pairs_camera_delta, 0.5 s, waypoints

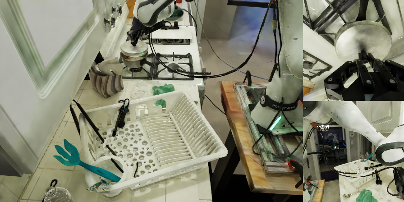R -94 -322 1117, -29 52 81, -66 51 -56, 22. Camera 684, 0 -73 -68

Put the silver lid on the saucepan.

position x=-8 y=+3 z=+27 rotation rx=+0.1 ry=+0.3 rz=-0.3 grip=-22
